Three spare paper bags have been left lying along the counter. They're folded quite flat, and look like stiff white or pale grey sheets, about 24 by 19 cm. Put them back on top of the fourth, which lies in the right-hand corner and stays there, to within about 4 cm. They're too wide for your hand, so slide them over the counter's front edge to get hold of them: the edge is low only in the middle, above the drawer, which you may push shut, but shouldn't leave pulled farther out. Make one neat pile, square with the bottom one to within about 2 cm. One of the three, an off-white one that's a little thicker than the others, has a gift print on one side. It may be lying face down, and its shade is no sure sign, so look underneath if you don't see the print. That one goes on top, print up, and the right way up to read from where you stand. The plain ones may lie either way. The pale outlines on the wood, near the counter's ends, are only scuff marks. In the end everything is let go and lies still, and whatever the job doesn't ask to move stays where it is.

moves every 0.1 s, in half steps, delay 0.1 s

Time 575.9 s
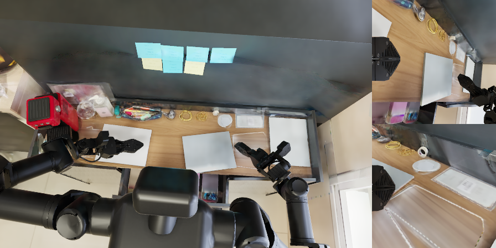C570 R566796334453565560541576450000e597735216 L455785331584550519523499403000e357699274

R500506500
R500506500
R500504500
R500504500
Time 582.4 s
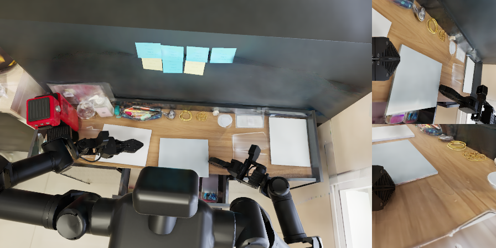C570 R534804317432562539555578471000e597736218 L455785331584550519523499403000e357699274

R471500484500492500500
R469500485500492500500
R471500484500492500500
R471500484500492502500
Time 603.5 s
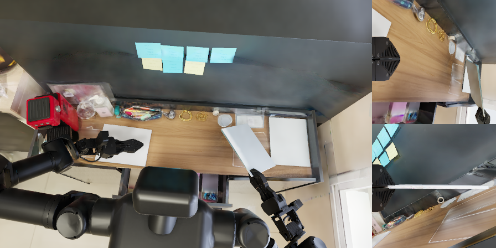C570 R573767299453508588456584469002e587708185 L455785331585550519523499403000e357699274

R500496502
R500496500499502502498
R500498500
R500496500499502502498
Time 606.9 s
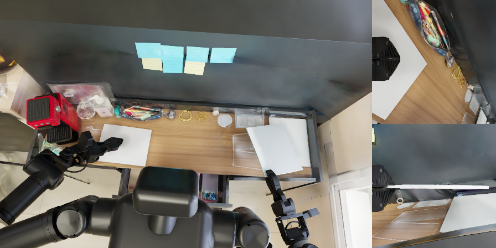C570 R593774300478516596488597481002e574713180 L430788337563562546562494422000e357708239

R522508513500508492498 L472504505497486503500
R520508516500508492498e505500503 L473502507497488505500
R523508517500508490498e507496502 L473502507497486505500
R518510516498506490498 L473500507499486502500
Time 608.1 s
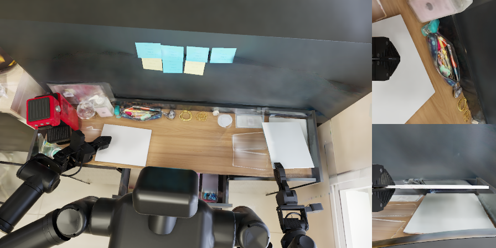C570 R605779309496524597498597476002e576716181 L416790340547569555579495439000e359707232

R513502519500506498498 L484500504499492502500
R511504518500504498498 L482502502499492502500
R515510519498506499498 L475502506499488502500
R516512523498506499498 L473502507497486503500
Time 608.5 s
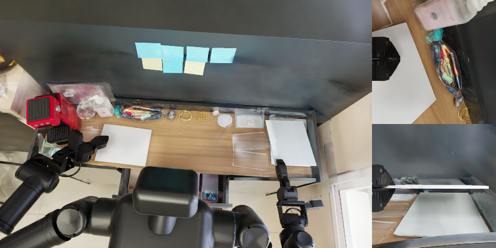C570 R609780313501526597499597474002e576719183 L412790341542570557583495445000e360708231

R516512523498506499498e516512513 L473502507497486503500
R518512522498506499498e516510515 L473500509497488505500
R510510516 L481500505499492502500
R507510511 L481498507499490502500
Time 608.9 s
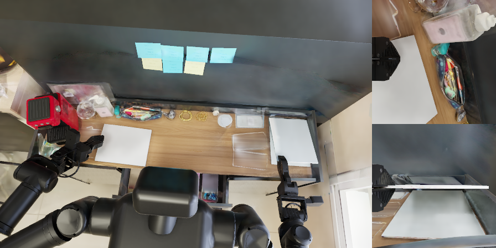C570 R612782317505527596499596473002e578721185 L407791342535573559588496452000e360708230

R508516506 L473500507499486502500
R508516508 L471500509499486504500
R508516508 L471502507497486505500
R508514508 L473500507497486503500
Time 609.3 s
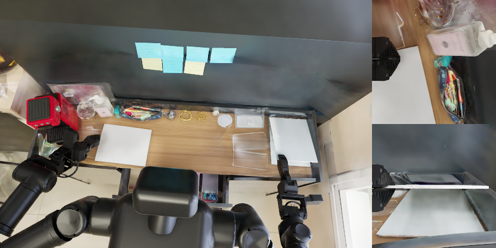C570 R613785319505527596499596473002e580723187 L401792343527575560593498462000e361708229

R505518505492500500514 L475508508499488502500
R502518501482500500513 L479516507499490502500
R500514500479500499510 L483522504497492503500
R500508500485500500500 L486516503499494502500
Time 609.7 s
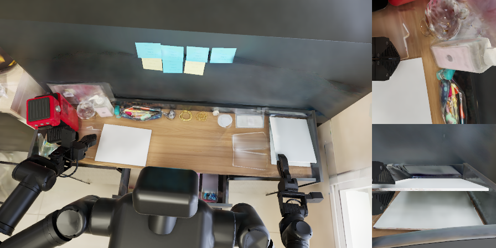C570 R614788319505536593498593464011e582723188 L396794344521576561595499469000e361709230

R500514500480500501512 L492520502
R500522500473500500512 L499526502
R499514504477500500509 L500524500
R499518502473500500514 L500512500
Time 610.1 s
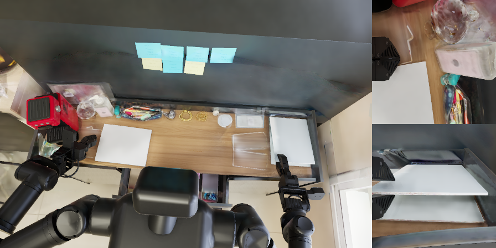C570 R614792319505551586498586449022e585721190 L395799344519577561596499471000e360710231

R499524504469500501511
R500512508482498500508 L499498504
R499506504486498501510
R500512494480500501508
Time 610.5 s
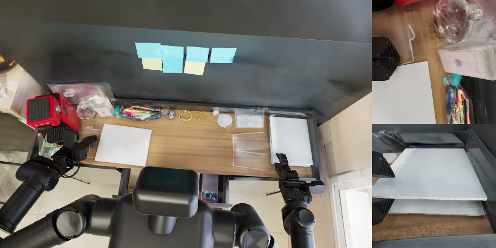C570 R614796319504566575497576435034e590720193 L395800344519577561596499471000e360711232

R500496490487500499506
R498484484
R500488477
R501486479
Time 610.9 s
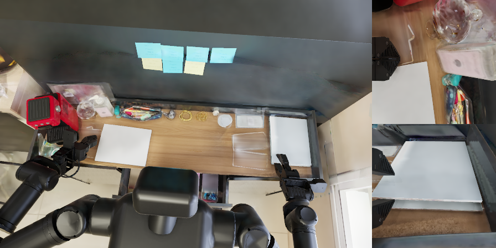C570 R614795317504571571497571429040e591718193 L395800345519577561596499471000e360711232

R500478484
R500476485
R501478487
R501482487
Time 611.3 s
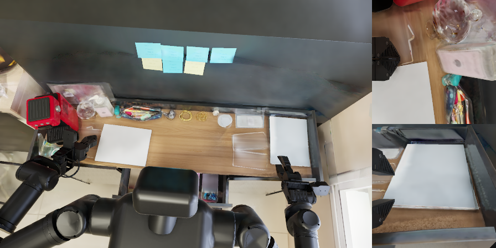C570 R613791314504571571497571429040e589716190 L395800345519577561596499471000e360711232

R501482487e484498487
R501484487e484498487
R502486491
R502492493
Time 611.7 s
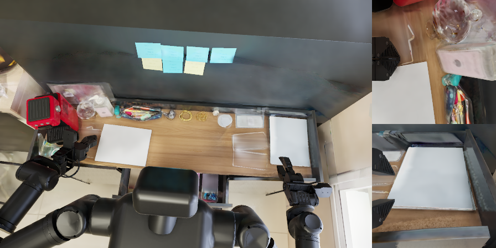C570 R613787312504571570497571429040e587715188 L395800345519577561596499471000e360711232

R500492494
R500490494
R500490494
R502492491
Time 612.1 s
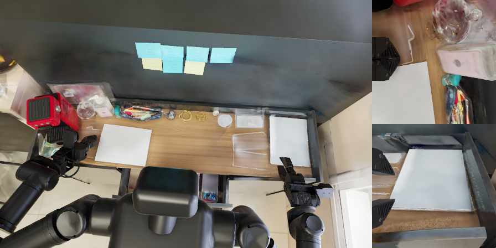C570 R613785311504571571497571429040e586714187 L395800345519577561596499471000e360711232

R500494494
R500494494
R500494494
R502494493
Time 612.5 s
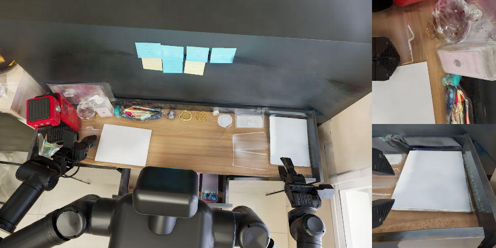C570 R613783310504571571497571429040e586713186 L395800345519577561596499471000e360711232

R501496496
R501496496
R501496496
R501496496
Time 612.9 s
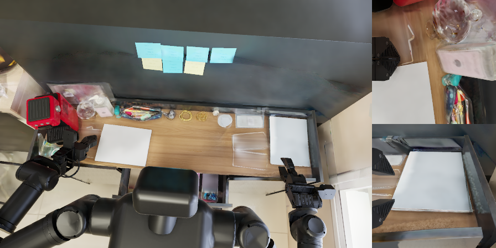C570 R613782310504571571497571429040e585712186 L395800345519577561596499471000e360711232

R501496496
R501498496
R501498496
R500496494
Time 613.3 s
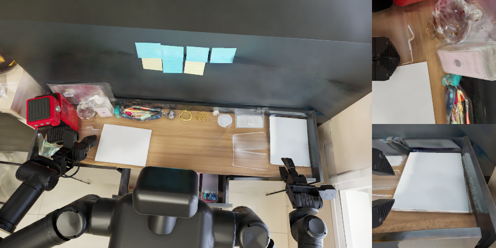C570 R613781309504571571497571429040e585712185 L395800345519577561596499471000e360711232

R501496496
R501498496
R501498496
R501498496
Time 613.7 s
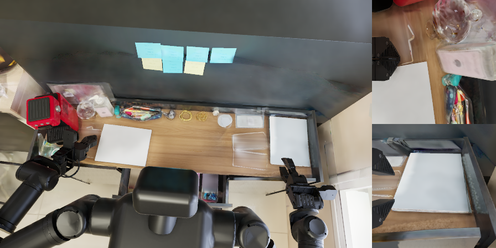C570 R613781309504571571497571429040e585712185 L395800345519577561596499471000e360711232

R501498496
hold
hold
hold
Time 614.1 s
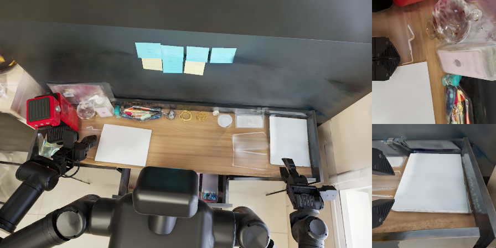C570 R613780309504571570497571429040e585711185 L395800345519577561596499471000e360711232

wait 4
L500506500
L500510500
L500516498
L500520500
L514514497
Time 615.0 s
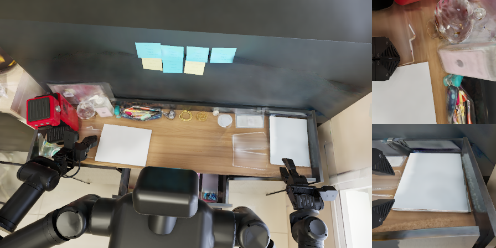C570 R613780309504571570497571429040e584711184 L395802345519577561596500471000e360711233

L528506495500504500500
L547502490500508498500
L557502488498508499500
L562502484498510499500
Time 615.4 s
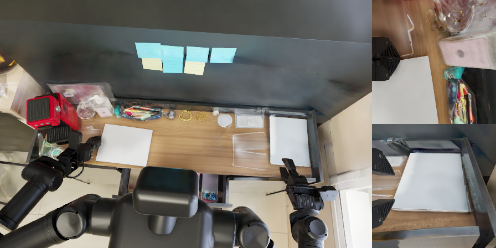C570 R613780309504571570497571429040e584711184 L401803344521576561595500468000e360712234

L562502484498510499500
L560502485500508500500
L562502484500510500500
L562502484498510499500
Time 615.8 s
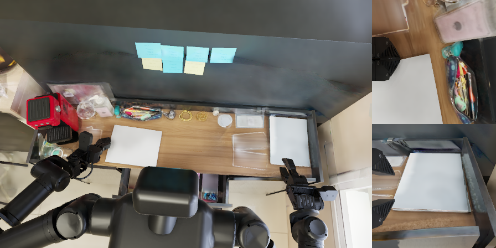C570 R613780309504571570497571429040e584711184 L413803342524576560593500463000e359712238

L556502486498508499500
L536502489500506498500
L531502490500506498500
L531502492
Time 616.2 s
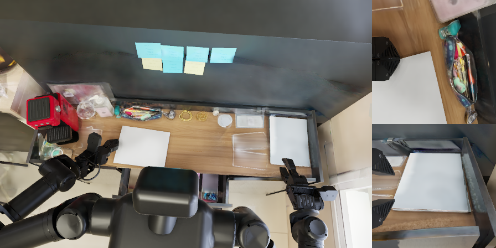C570 R613780308504571570497571429040e584711184 L422803340527576558591500458000e358712242

L531502490498504500500
L527502491
L519502493498504499500
L517502494
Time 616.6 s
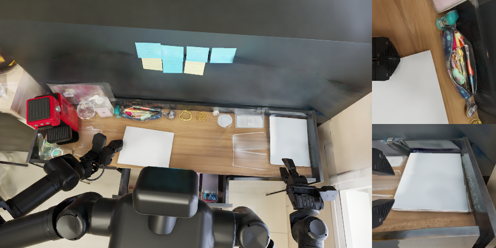C570 R613780308504571570497571429040e584711184 L427803340528577558590500456000e358712245

L515502494
L517500494500502500500
L518500491
L513502495500504500500
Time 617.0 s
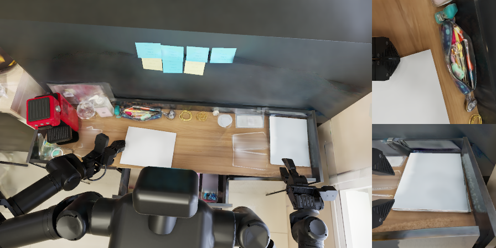C570 R613780308504571570497571429040e584711184 L430803339529577557589500455000e357712246

L507502496
L503502497
hold
hold
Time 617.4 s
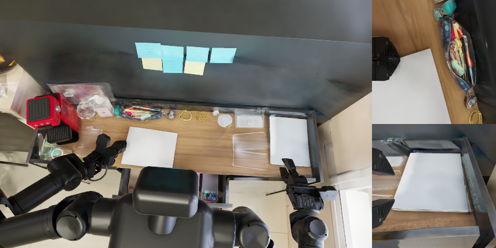C570 R613780308504571570497571429040e584711184 L431803339530576557589500454000e357712247

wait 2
L511500493
L522500488498502500500
L541500483498506499500
L551500481500508498500
L556500484500510500500
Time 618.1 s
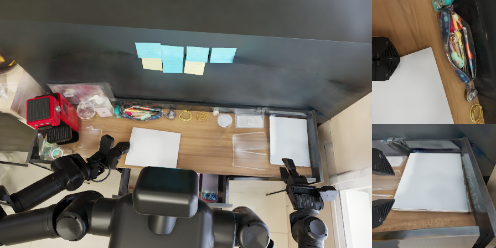C570 R613780308504571570497571429040e584711184 L436803337532577556587499452000e357713250

L557502490500510500500
L558500492500508500500
L556500494500508500500
L560500491498508499500
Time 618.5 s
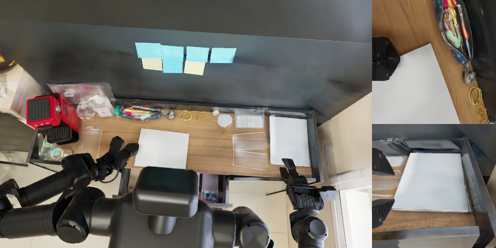C570 R613780308504571570497571429040e584711184 L447803335535576554584500446000e359717255

L558500494500508498500
L550500496500508500500
L542500496500506500500
L528498497
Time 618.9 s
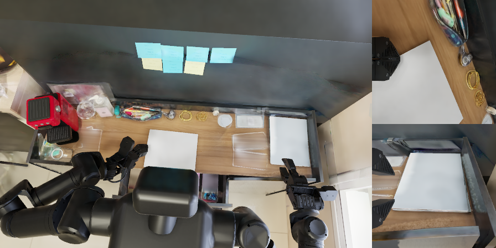C570 R613780308504571570497571429040e584711184 L458803334538577552581499442000e363727256

L520500497500504500500
L510500498
hold
L492468500
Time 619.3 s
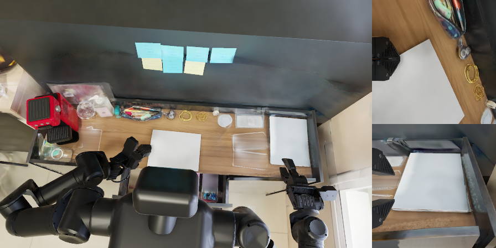C570 R613780308504571570497571429040e584711184 L461803333539577551580500440000e365730256

L484436502
L488450509
L497482505
hold
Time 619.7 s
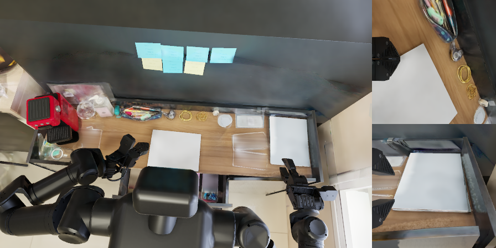C570 R613780308504571570497571429040e584711184 L459795333539577551580499440000e362725258

hold
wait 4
L511498510498508500500
L521498517498516500500
L533494535500526502500
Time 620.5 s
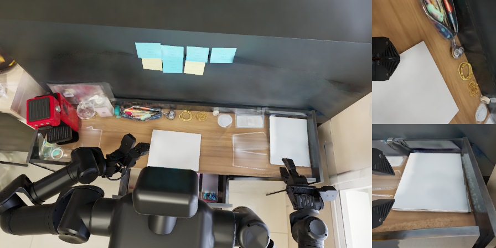C570 R613780308504571570497571429040e584711184 L461795334541577548577499437000e363726260

L543494539501532504500
L547490546503534503500
L548490544500534502500
L546492542499534502500
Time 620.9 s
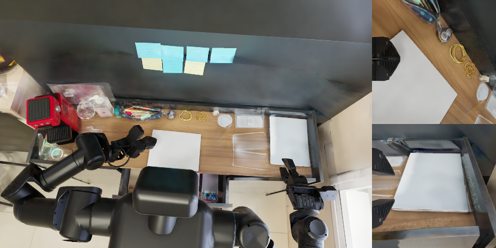C570 R613780308504571570497571429040e584711184 L469795340549579537560500420000e368732271

L546492544501534504500
L546492542501534504500
L547494540499536502500
L545496540499536504500
